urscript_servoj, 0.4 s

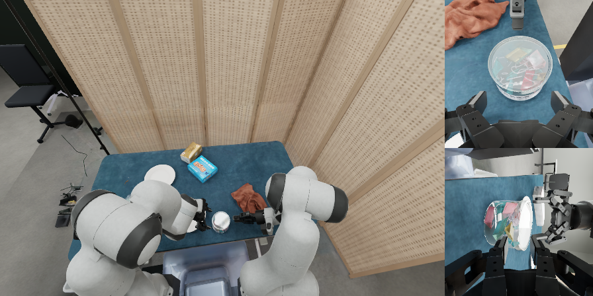R joints -8 20 -14 -154 71 103 50, 307 -159 82, 5 94 -33, 2 33 94, 31. L joints -40 5 9 -156 -93 146 104, 310 -9 75, -2 -62 -78, -100 4 0, 85. Camera -57 -39 1108, 65 -4 -76, -2 -100 3
servoj([-0.1397, 0.3497, -0.2368, -2.6835, 1.2424, 1.7940, 0.8785]) # right
rq_move(162) # right
servoj([-0.6986, 0.0890, 0.1624, -2.7257, -1.6265, 2.5515, 1.8120]) # left
rq_move(0) # left

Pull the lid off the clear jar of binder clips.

servoj([-0.1168, 0.3632, -0.1961, -2.7050, 1.3013, 1.8334, 0.8530]) # right
rq_move(161) # right
servoj([-0.7147, 0.1785, 0.1515, -2.6830, -1.7022, 2.5478, 1.8743]) # left
